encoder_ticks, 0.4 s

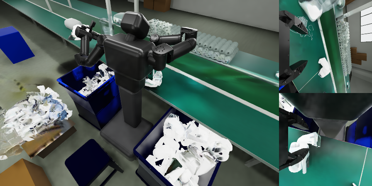R joints -102 -24 100 -137 -148 73 -50, 133 -79 103, -10 -3 -99, 98 14 -11, 73. L joints 24 34 75 -121 3 49 -96, 264 555 215, 73 -38 -57, -46 -89 0, 94. Camera -641 -521 847, 56 39 -73, 57 -82 0
892,1778,3188,484,367,2881,1474,73,2327,2434,2896,668,2087,2607,957,94

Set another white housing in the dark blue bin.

970,1797,3263,496,488,2851,1480,83,2327,2434,2896,668,2087,2607,957,94
